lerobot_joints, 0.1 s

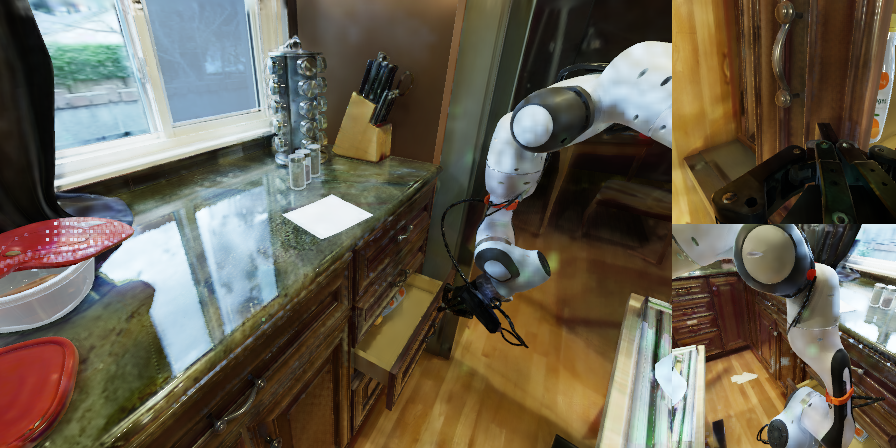R joints -16 69 -8 -108 141 138 -78, 486 -182 -397, 62 13 -77, 76 14 63, 0. Camera 205 604 338, 61 -63 -48, -72 -69 0
{"j1.pos": -16.0, "j2.pos": 68.9, "j3.pos": -8.1, "j4.pos": -108.0, "j5.pos": 140.8, "j6.pos": 137.6, "j7.pos": -77.6, "grip.pos": 0}

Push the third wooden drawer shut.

{"j1.pos": -15.7, "j2.pos": 73.4, "j3.pos": -6.8, "j4.pos": -99.0, "j5.pos": 143.5, "j6.pos": 137.7, "j7.pos": -76.6, "grip.pos": 0}
